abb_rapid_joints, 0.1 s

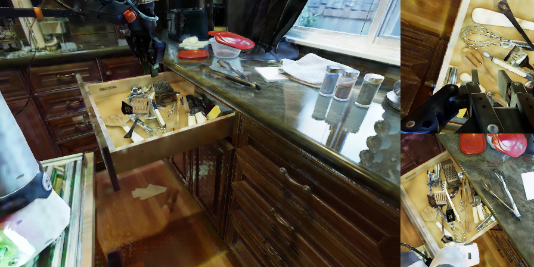R joints 21 -34 14 -158 12 132 -3, 312 219 103, 7 9 -99, -47 88 5, 25. Camera 220 -392 293, 31 78 -55, 93 -37 0
MoveAbsJ [20.6,-34.4,13.9,-157.5,12.3,131.8,-3.2], vmax, fine, tool0;
g_MoveTo 25.4;

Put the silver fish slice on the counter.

MoveAbsJ [24.6,-19.4,21.3,-148.8,9.8,134.2,-5.8], vmax, fine, tool0;
g_MoveTo 25.2;
